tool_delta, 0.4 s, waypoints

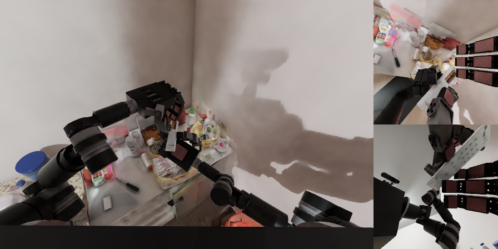R -61 495 398, -15 -74 66, -98 2 -20, 14, tips -25 91 161, -22 131 159, -38 118 106, -36 140 84. L -68 448 430, 83 52 -18, 1 -35 -94, 59, tips -23 -98 159, -21 -159 171, -29 -180 146, -28 -199 119. Base. Camera 862, 1 73 68, 100 -1 0

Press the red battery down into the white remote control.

R500500500500500500498t501500501i499501501m499500500r500499499 L499498505500500500499t501500499i500500500m500500500r500500500 B500500500
